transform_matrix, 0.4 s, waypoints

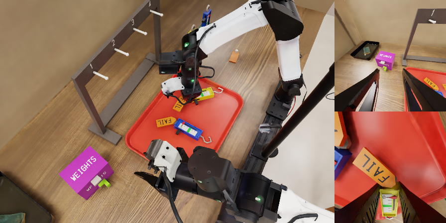R 307 -68 33, -4 1 -100, 71 -70 -3, 36. L 249 285 246, 93 14 -35, 15 -99 1, 47. Camera 110 415 794, 26 -44 -86, -86 -51 0
right matrix: 0.703 0.710 -0.038 0.307 0.711 -0.703 0.007 -0.068 -0.021 -0.032 -0.999 0.033; gripper: 0.036
left matrix: 0.339 0.153 0.928 0.249 0.063 -0.988 0.140 0.285 0.938 0.011 -0.345 0.246; gripper: 0.047

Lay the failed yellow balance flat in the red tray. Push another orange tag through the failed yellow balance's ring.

right matrix: 0.719 0.695 -0.026 0.314 0.695 -0.719 0.005 -0.067 -0.016 -0.022 -1.000 0.020; gripper: 0.025
left matrix: 0.343 0.156 0.926 0.250 0.059 -0.988 0.145 0.286 0.937 0.005 -0.348 0.244
